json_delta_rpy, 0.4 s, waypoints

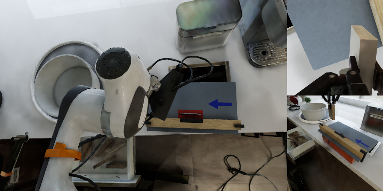R 558 -88 239, -2 -8 -100, -94 33 -1, 17. Camera 456 -173 881, 17 17 -97, 9 -98 -16

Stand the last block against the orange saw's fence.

{"arm": {"position": {"x": 0.7, "y": -162.1, "z": -7.4}, "rotation": {"roll": 1.4, "pitch": -1.4, "yaw": 13.2}, "grip": 0.00}}
